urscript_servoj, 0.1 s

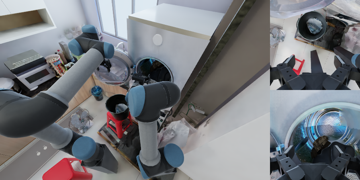R joints -162 -63 121 -237 -128 0, 564 -74 168, 95 -31 -1, -31 -95 0, 85. L joints -198 -93 87 -86 -95 -3, 491 240 238, 0 -8 -100, -22 -97 8, 85. Camera -128 -27 752, 65 2 -76, 6 -100 3
servoj([-2.8294, -1.1062, 2.1156, -4.1439, -2.2413, 0.0037]) # right
rq_move(1) # right
servoj([-3.4574, -1.6154, 1.5182, -1.4989, -1.6506, -0.0516]) # left
rq_move(1) # left

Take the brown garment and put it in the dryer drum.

servoj([-2.8250, -1.1043, 2.1183, -4.1455, -2.2434, 0.0051]) # right
rq_move(0) # left
